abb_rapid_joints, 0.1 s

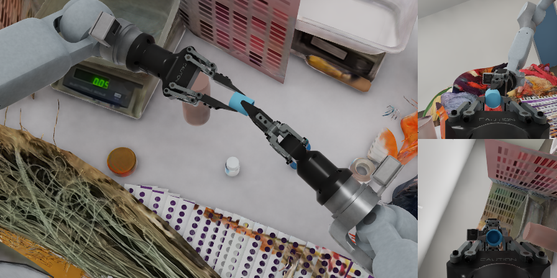R joints -2 41 -72 73 123 -14 -62, 488 -48 221, 24 97 9, 34 0 -94, 28. L joints 28 -62 9 -66 -34 -29 69, 488 -26 222, 0 -100 1, -94 -1 -34, 28. Camera 110 -203 952, 37 22 -90, 51 -86 0
T_ROB_R: MoveAbsJ [-1.6,41.0,-72.3,73.2,122.7,-14.2,-61.7], vmax, fine, tool0;
T_ROB_R: g_MoveTo 27.6;
T_ROB_L: MoveAbsJ [27.6,-61.7,8.6,-65.9,-34.2,-29.1,69.3], vmax, fine, tool0;
T_ROB_L: g_MoveTo 27.7;

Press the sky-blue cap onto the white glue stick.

T_ROB_R: g_MoveTo 18.0;
T_ROB_L: MoveAbsJ [27.6,-61.7,8.6,-65.9,-34.1,-29.1,69.2], vmax, fine, tool0;
T_ROB_L: g_MoveTo 14.1;
